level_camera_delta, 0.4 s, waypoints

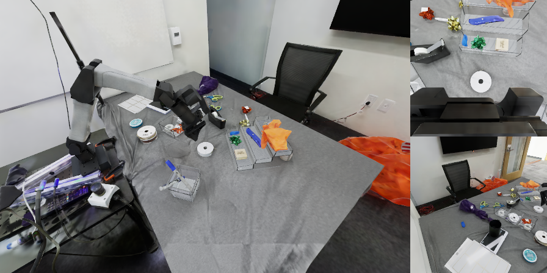R -83 505 559, 48 87 12, 21 2 -98, 47. Camera 610, -4 67 74, 100 6 0

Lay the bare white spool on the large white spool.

R528515483498507501499
